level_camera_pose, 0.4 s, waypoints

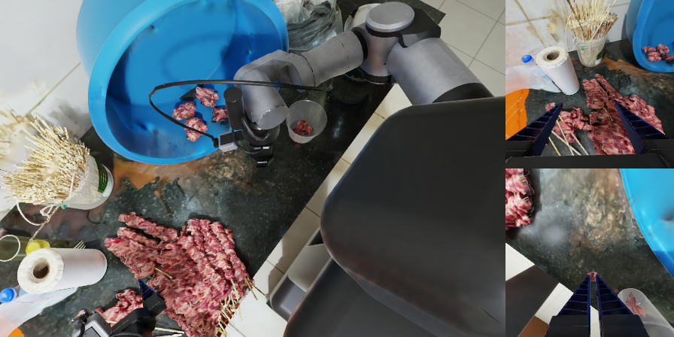R 17 786 255, -3 99 -16, -6 16 99, 12. L -290 667 -90, -51 58 63, 80 4 60, 103. Camera 874, -1 96 28, 100 1 0
R504697314497599484494516599012 L428667228449558563580504560103

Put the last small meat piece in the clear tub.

R534681339497600495499505600009
